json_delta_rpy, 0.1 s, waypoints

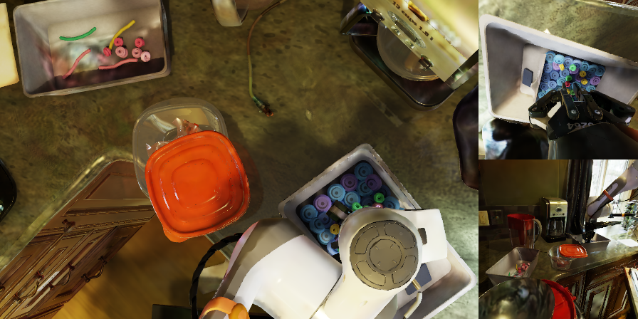R 408 -270 50, 0 0 -100, 56 83 0, 25. Camera 468 -213 999, 5 16 -99, 6 -99 -16

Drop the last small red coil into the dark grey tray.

{"arm": {"position": {"x": 1.3, "y": -1.2, "z": -15.1}, "rotation": {"roll": -0.2, "pitch": 0.1, "yaw": 0.1}, "grip": 0.29}}
